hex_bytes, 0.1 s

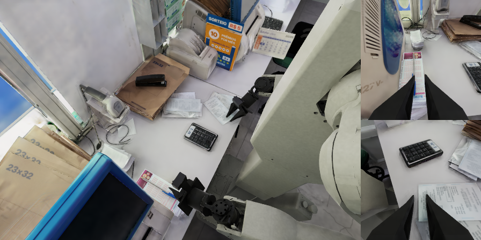R 236 815 502, -64 64 -42, -54 1 84, 26. L -28 695 152, -69 54 47, 57 1 82, 21. Camera 843, -1 86 52, 100 1 0

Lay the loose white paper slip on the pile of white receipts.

7EE7FB815800800800B477F18038047FF7F6804BF8
